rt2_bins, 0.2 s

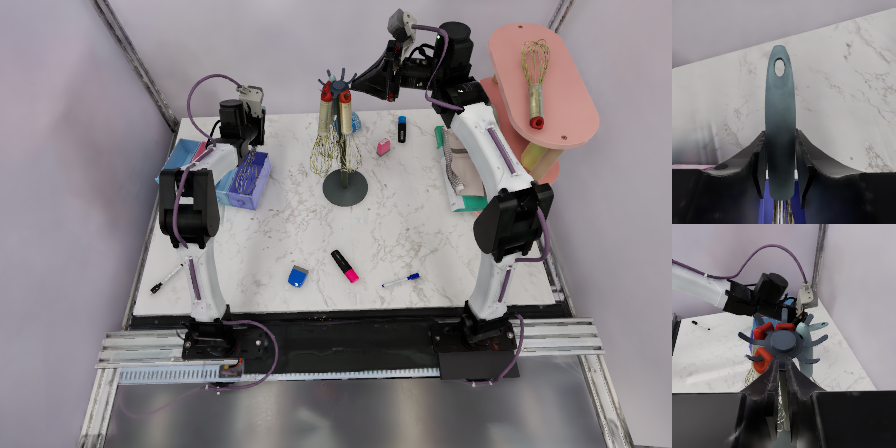R 451 -39 415, 23 97 -1, 97 -23 0, 6. L 602 247 124, 87 -16 -47, -22 -97 -9, 25. Camera -182 3 956, 48 2 -88, -2 -100 -3

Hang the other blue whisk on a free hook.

0 127 128 129 127 129 118 248 126 127 146 128 128 128 255
